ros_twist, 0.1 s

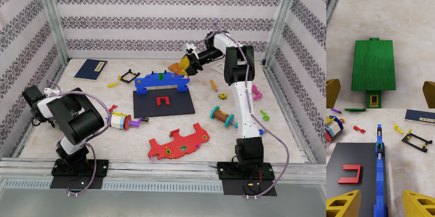R 455 -79 139, -10 87 -48, 99 12 1, 44. L 217 422 68, 70 6 -71, 10 -99 2, 89. Camera -534 -14 820, 73 2 -69, 2 -100 0

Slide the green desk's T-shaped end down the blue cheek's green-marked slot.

right_twist: {linear: {x: 0.000, y: 0.000, z: 0.000}, angular: {x: 0.00, y: 0.00, z: 0.00}}
right_gripper: {position: 0.044}
left_twist: {linear: {x: -0.001, y: 0.001, z: 0.007}, angular: {x: -0.01, y: 0.02, z: 0.03}}
left_gripper: {position: 0.090}
